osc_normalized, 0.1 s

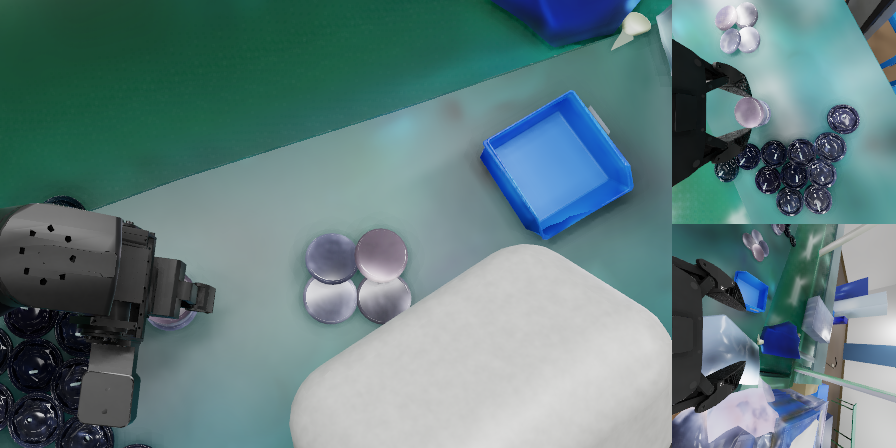R 259 -455 216, 75 28 -60, 37 -93 1, 92. L 287 200 47, 0 0 -100, 42 91 0, 60. Camera 143 50 1091, 15 -5 -99, -32 -95 0

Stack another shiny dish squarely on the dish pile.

[0.000, 0.000, 0.000, 0.000, 0.000, 0.000, -1.00, -0.001, -0.001, 0.026, 0.000, 0.000, 0.000, -0.63]
